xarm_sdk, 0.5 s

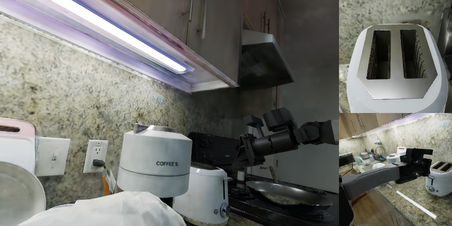R 642 -50 220, 93 -7 -35, -8 -100 -1, 0. Camera 398 542 295, 70 -70 15, -71 -69 11
arm.set_servo_cartesian([641.9, -50.1, 219.9, -178.4, -69.3, -6.1])
arm.set_gripper_position(0)

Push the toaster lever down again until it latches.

arm.set_servo_cartesian([652.7, -58.7, 154.7, -179.3, -63.1, -4.9])
